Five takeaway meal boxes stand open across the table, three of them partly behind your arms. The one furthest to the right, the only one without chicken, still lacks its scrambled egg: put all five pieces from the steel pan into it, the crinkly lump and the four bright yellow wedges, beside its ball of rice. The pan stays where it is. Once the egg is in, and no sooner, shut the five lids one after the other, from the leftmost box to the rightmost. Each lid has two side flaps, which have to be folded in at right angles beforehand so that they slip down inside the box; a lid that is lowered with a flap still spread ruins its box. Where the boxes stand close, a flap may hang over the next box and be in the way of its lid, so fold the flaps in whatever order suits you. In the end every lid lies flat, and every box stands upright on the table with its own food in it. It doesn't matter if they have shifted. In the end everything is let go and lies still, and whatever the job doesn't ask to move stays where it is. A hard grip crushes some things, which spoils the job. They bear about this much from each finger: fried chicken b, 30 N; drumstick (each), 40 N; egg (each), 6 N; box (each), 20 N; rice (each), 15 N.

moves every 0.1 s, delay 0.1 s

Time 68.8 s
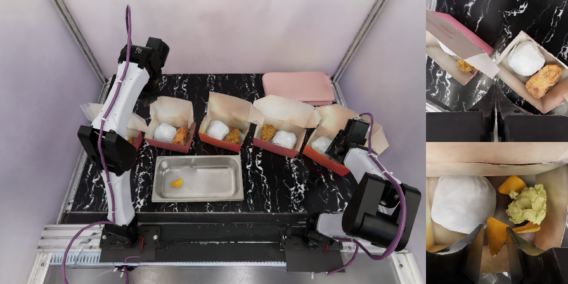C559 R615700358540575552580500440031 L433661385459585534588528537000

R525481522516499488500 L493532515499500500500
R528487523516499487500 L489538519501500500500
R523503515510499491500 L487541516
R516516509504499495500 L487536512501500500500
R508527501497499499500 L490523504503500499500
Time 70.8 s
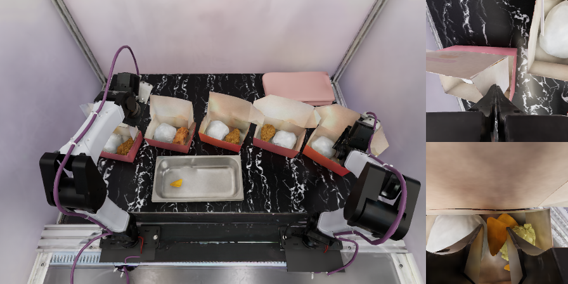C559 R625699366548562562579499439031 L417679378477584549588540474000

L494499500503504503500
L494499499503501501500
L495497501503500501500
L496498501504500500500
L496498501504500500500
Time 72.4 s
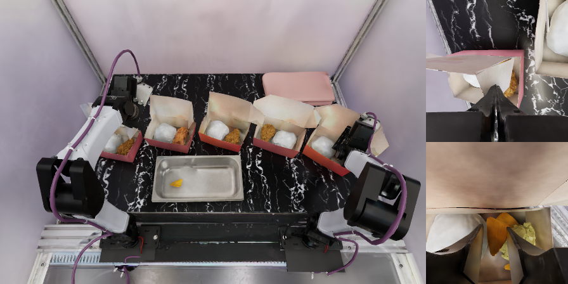C559 R625700365548563562579499439037 L416678378477582553586542472000

hold
hold
hold
R501495496499505500500 L502494495499499500500
R501491491498509500500 L505487491498498500500
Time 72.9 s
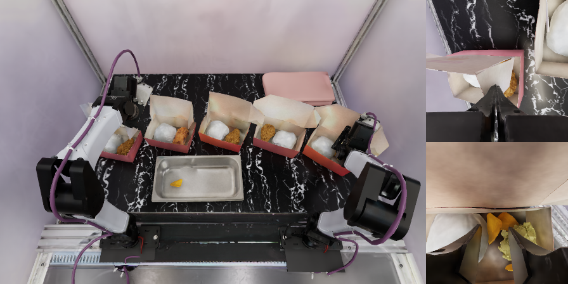C559 R625700365548563562579499439038 L416678378477582553586542472000

R509486483501528502500 L506472489496504500500
R517482476504544502500 L506458489495510500500
R523482476509555502500 L494450507500520500500
R525483476511560502500 L483453521504528500500
R523488477510556501500 L466466526505529500500
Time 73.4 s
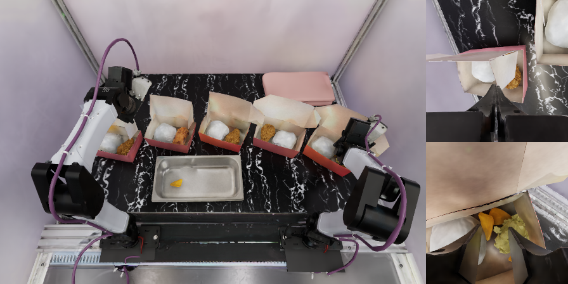C559 R628696360564562545554504416038 L416668378481582554583543464000

R518494480508551502500 L458475529505527500500
R513497489505534501500 L458485531503527500500
R509497498503521500500 L460493533502528500500
R506496500501511499500 L461496530501528499500
R504495502500506498500 L462494527501527497500
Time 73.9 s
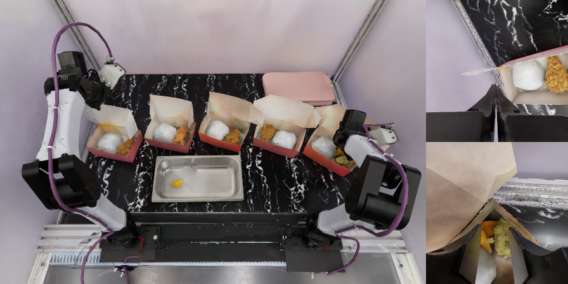C559 R634694356577562518511515402038 L392658389494577563571548448000

R503496501499504498500 L462495526500528496500
R503496501498503498500 L463499526499529496500
R503496501498503498500 L473510516494524492500
R503496501498502498500 L484520506489518488500
R503496501498502498500 L492523504490510489500
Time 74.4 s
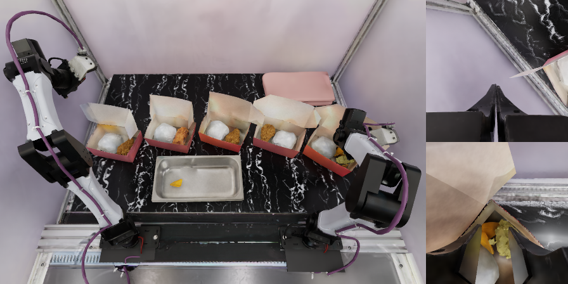C559 R634694356577562516509515402038 L372654399507576565558550435000

R502498500 L495521507493505493500
L503517503495502494500
L506510501497502495500
L507506499498502495500
L507505499498502495500
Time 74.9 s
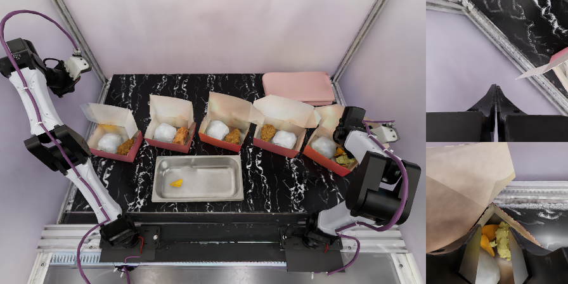C559 R635693356578561514508513401038 L368659402512579560557544430000

L507505500499502495500
L507507500498502495500
L506509500498501495500
L505508500498501496500
L503504500
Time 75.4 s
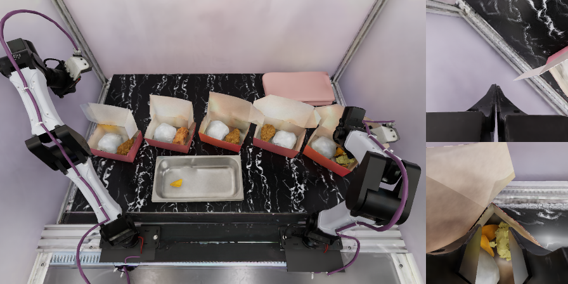C559 R635693356578561514508513401038 L369660402515580559557541429000

L502500500
L501498500
L500498501
L499498501
L499498501
hold
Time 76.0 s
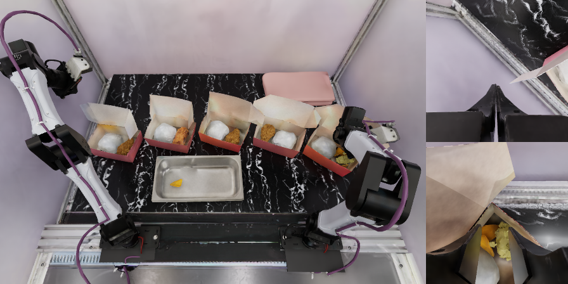C559 R635693356578561514508513401038 L370660402516579559557541429000

hold
hold
hold
R500500501500500500462 L500513502497499499490
R500500500500500500462 L501525505494499498500
R503504501502501503476 L502534509493499498500
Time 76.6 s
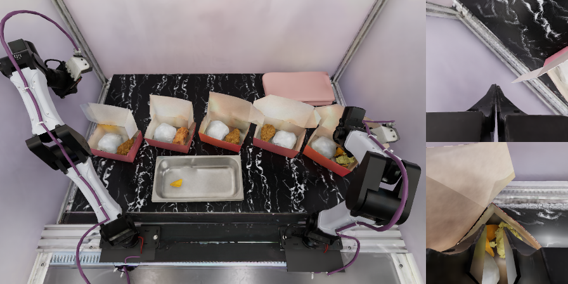C559 R635693356578561514508513401000 L370661402517580558557540429000

R505508501504502505500 L503540513492498497500
R509514502505504506500 L500534515496498499500
R512518503507505506500 L499528518500499502500
R512520503506505505500 L498521508501500503500
R509520502504504504500 L497516497500500503500
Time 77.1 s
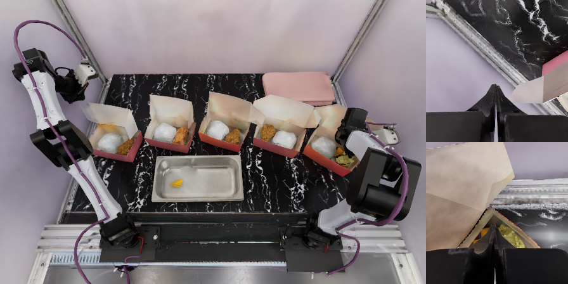C559 R638697356576563513503516401000 L370678405521583551559531426000

R504520500503502503500 L495501488499493502500
R500520498502502503500 L492484484499486503500
R495518494501502503500 L488476482498478503500
R490518490499502503500 L485477479497472502500
R485516488498502503500 L486480480498469499500
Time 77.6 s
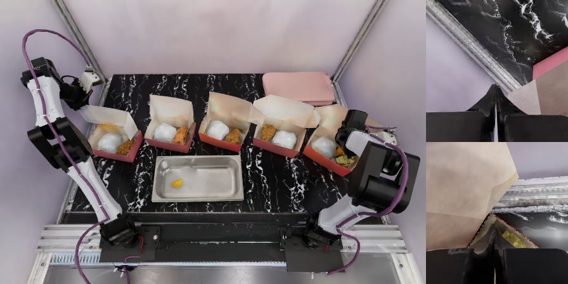C559 R639701357576564512501518402000 L369682401517586547569524432000

R483515488498502502500 L488483481499468497500
R481513488498502502500 L491483484501468496500
R481513485497502502500 L494482486503468496500
R482510483495501502500 L498481487504469494500
R483505483494499501500 L500480487504469493500
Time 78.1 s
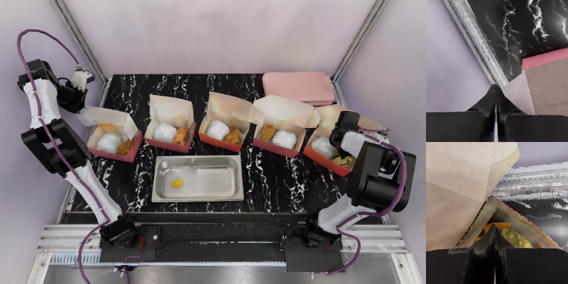C559 R633703358575564514500521402000 L368682394508588547589514458000

R483494482489490502500 L502480489506471490500
R483484480484481503500 L504482489507473488500
R477476479480465504500 L506485488506474486500
R468473480477451506500 L509486489506475485500
R462477477476445509500 L511486492506476485500
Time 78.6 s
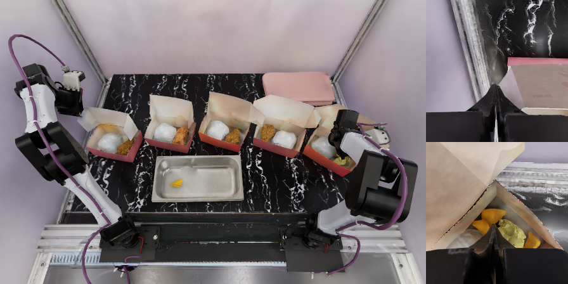C559 R627695357570567524523510403000 L370681388507586550599500487000

R458485473474444510500 L513487494505477486500
R472491477482461507500 L510487496505484491500
R486490486492477503500 L507487497504490496500
R494491493498489501500 L504487498504495499500
R497493497501494501500 L502487499504497501500
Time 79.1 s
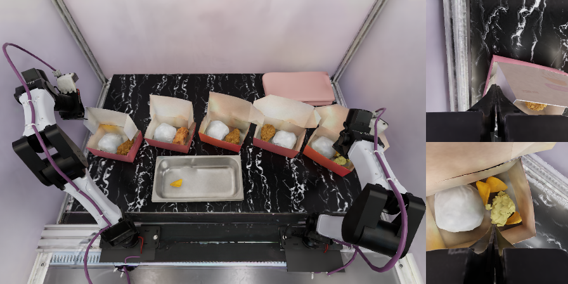C559 R618689353553576538560498420000 L373681386509586551599488504000

R498495498501496501500 L501488499504498501500
R498496498501497501500 L501488499504498502500
R499496498 L501488499504498502500
R499496498 L501488499504498502500
R499496498 L500487500504499502500
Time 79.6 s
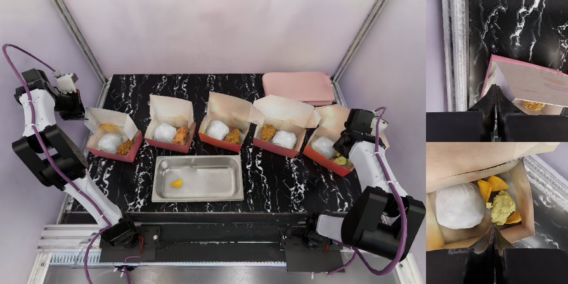C559 R617688353551576540563498422000 L374681385508585552599487506000

R499498499 L499490502503499502500
L499497502
L499503501
R500502499 L500504500
R500502499 L500505499
